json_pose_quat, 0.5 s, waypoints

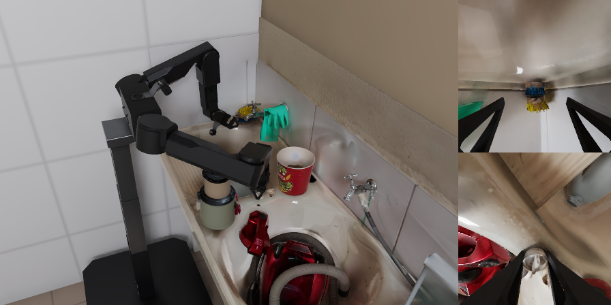R 404 -265 268, -1 0 -100, 65 76 0, 36. L 501 292 310, 74 27 -62, -34 94 -1, 99. Camera -212 -1445 1393, 31 76 -56, 93 -38 0
{"right": {"position": [0.404, -0.265, 0.268], "rotation": [0.006, -0.348, -0.937, 0.000], "gripper": 0.036}, "left": {"position": [0.501, 0.292, 0.310], "rotation": [0.432, -0.158, 0.885, 0.074], "gripper": 0.099}}

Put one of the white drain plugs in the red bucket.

{"right": {"position": [0.427, -0.251, 0.386], "rotation": [-0.041, -0.566, -0.823, -0.012], "gripper": 0.000}}
